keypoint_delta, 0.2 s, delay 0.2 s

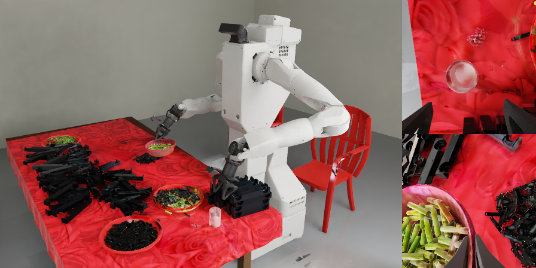R -265 763 2005, -57 71 -43, -28 32 90, 8. L 82 780 1383, -37 91 -19, -45 1 89, 71. Camera 926, 0 34 94, 100 0 0

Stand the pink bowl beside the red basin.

R509508451493497505498493491 L499499495500501503504500495
